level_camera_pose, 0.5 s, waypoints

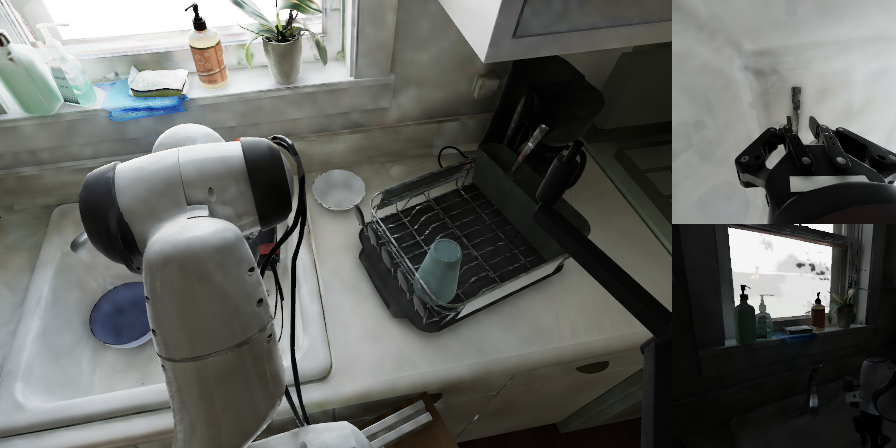R -238 964 564, 0 100 0, 11 0 -99, 36. Camera 835, 0 78 62, 100 0 0
R441741391500600500511500401036

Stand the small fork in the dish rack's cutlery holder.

R441751391500600499515499401036
